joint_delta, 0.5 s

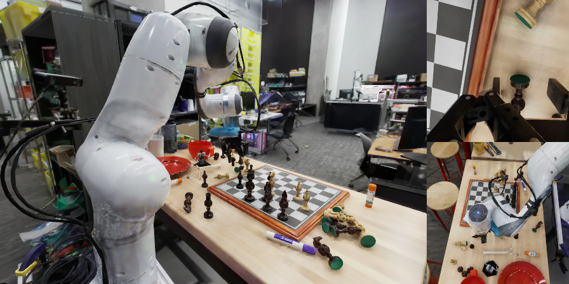R joints 1 25 26 -105 -22 126 26, 583 245 57, 2 -12 -99, -20 97 -12, 54. Camera -103 -384 399, 64 73 -26, 75 -66 0

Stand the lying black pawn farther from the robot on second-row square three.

R512539480500478539514501
